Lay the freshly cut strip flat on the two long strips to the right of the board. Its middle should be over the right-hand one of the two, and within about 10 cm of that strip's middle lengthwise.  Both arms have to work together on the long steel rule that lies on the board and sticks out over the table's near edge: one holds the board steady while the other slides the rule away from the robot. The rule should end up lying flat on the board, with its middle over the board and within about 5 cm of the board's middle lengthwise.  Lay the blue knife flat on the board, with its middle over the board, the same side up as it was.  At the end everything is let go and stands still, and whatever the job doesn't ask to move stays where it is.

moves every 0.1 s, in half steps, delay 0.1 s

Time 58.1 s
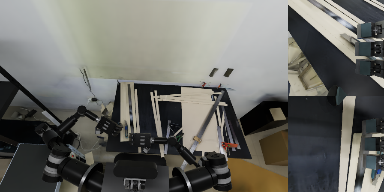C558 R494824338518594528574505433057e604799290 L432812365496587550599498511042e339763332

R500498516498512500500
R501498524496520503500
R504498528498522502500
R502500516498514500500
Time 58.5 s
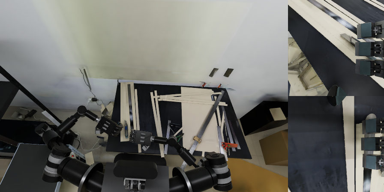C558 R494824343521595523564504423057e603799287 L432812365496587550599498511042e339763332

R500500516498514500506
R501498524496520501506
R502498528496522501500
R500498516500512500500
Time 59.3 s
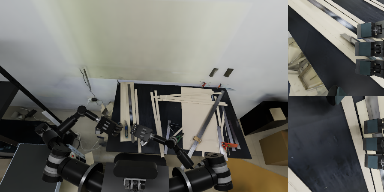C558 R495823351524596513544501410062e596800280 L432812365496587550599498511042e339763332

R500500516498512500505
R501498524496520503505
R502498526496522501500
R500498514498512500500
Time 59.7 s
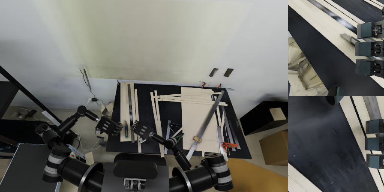C558 R495822356524597508532500405067e590800276 L432812365496587550599498511042e339763332

R500498514498512500500
R501498524496520501500
R502498526496522501500
R500498516498512502500
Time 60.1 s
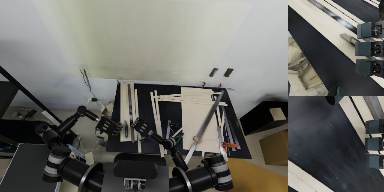C558 R495821361524597502518498402067e581798271 L432812365496587550599498511042e339763332

R500502512498512502500
R501502520496518501500
R500510514498512500500
R499520506
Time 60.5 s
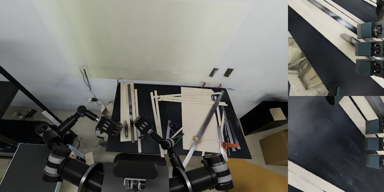C558 R495822364523597499509497400067e575797268 L432812365496587550599498511042e339763332

R500526502
R502526500
R502528500
R500520502
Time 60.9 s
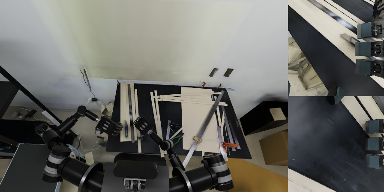C558 R495828364522598498508496400067e577797268 L432812365496587550599498511042e339763332

R500512502
R501508492
R502502486
R503500479
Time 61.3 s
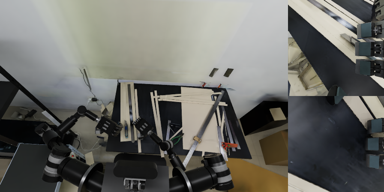C558 R495829364522598499508497400067e578798268 L432812365496587550599498511042e339763332

R502502473
R502502471
R502502471
R502502471
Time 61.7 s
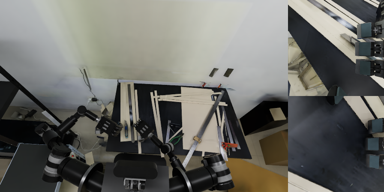C558 R496829359522597499508497400067e580797263 L432812365496587550599498511042e339763332

R504500471
R504500471
R502502471
R502502484
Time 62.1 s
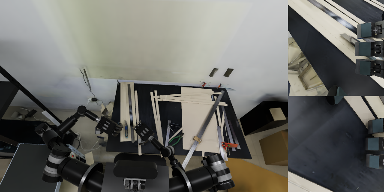C558 R497829353522597499508497400067e580797257 L432812365496587550599498511042e339763332

R501502482
R502502473e498492472
R502502471
R502502469
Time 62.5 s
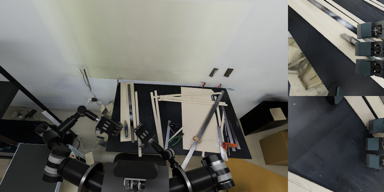C558 R497829347523597499508498400067e581796252 L432812365496587550599498511042e339763332

R502500471
R502502471
R502502471
R504500471
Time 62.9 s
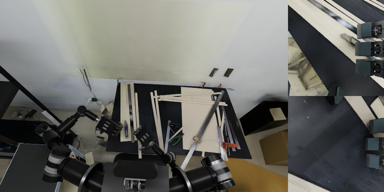C558 R498829343522597499508497400067e582794247 L432812365496587550599498511042e339763332

R501502482
R501502482
R503500475
R502502471
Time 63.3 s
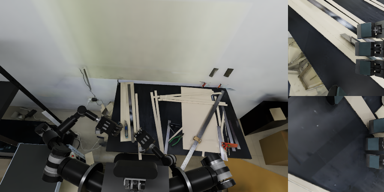C558 R498829338522597499508497400067e584793243 L432812365496587550599498511042e339763332

R502502471
R502500471
R504502471
R504502471
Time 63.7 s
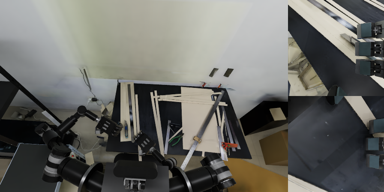C558 R498829331522597499508497400067e585791237 L432812365496587550599498511042e339763332

R502500471
R502500484
R502502484
R503502475
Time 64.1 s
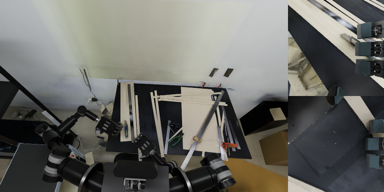C558 R499829327522598499508497400067e587790234 L432812365496587550599498511042e339763332

R502500471
R502500471
R504500471
R504500471
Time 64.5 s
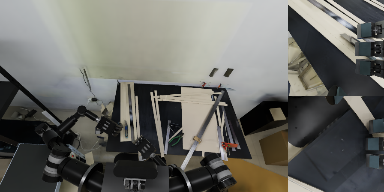C558 R499829321522598499508497400067e589788230 L432812365496587550599498511042e339763332

R502502471
R501498480
R502494488
R501486494
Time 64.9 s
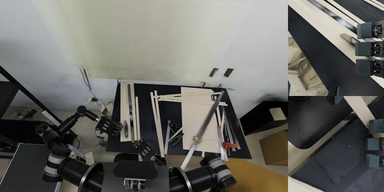C558 R500829316522597498508497400067e591785226 L432812365496587550599498511042e339763332

R500476498
R500474498
R500472500500498500500
R500478500
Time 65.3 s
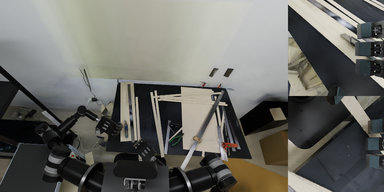C558 R499825315523597498509496400067e590784224 L432812365496587550599498511042e339763332

R498488498502486498500
R493494497504472497500
R494496499506466497500
R498500498508466497500
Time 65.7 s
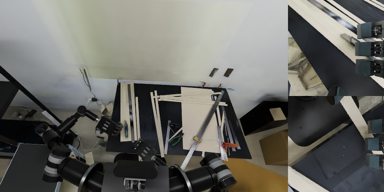C558 R499823314524597502522497403067e593788230 L432812365496587550599498511042e339763332

R496500499508466497500
R496500501508464497500
R496500501508464497495
R494498503508464497495
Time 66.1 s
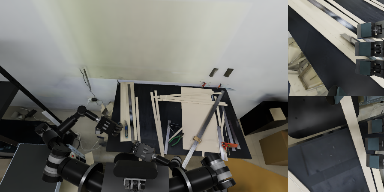C558 R497822313523596514547501412064e605796249 L432812365496587550599498511042e339763332

R494498503508464499500
R494498501506466499500
R496500501506466497495
R494496501508464497495
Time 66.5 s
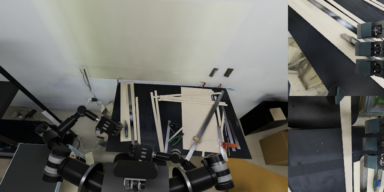C558 R495821313519595525569506428058e612799271 L432812365496587550599498511042e339763332

R494498501506464497500
R494502499506466499500
R494502501506466499500
R493502497506464497500
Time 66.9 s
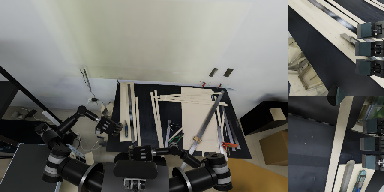C558 R494822312512593536588508452055e612798289 L432812365496587550599498511042e339763332

R493502497506464497494
R493504497506466497494
R493502497506464497500
R493500497506464497500
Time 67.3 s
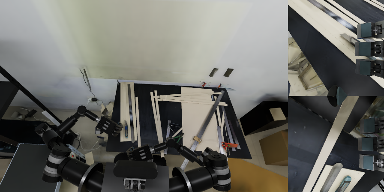C558 R493823312505591542596507475049e608796299 L432812365496587550599498511042e339763332

R494500499506466497496
R494502499506466497500
R496500499504480499500
R498500498500494500500
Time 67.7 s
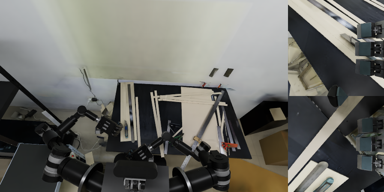C558 R492824312495589546600506499043e601793308 L432812365496587550599498511042e339763332

R500506498500496500500
R500506500
R500506500500496500500
R498506500
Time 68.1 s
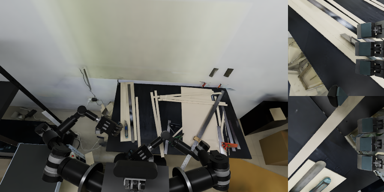C558 R492825312494588546600506502043e599792309 L432812365496587550599498511042e339763332

R500504498502496500500
R500504500
R500506500
R500506500
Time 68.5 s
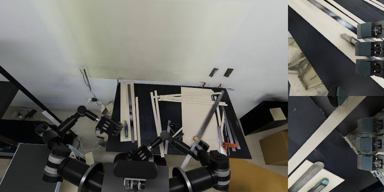C558 R492826312493588547600506505043e598792309 L432812365496587550599498511042e339763332

R500504500
R500506500
R500506500
hold
